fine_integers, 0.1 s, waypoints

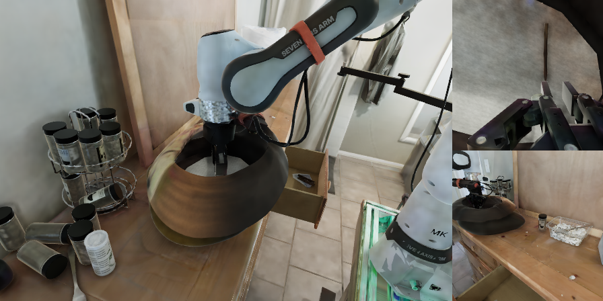R 483 125 376, -9 2 -100, -57 82 7, 20. Camera 240 594 789, 37 -76 -53, -88 -48 6
48343,12498,37566,9229,-29145,-730,1966

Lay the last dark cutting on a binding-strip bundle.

48415,12521,34408,8927,-29154,-914,2031
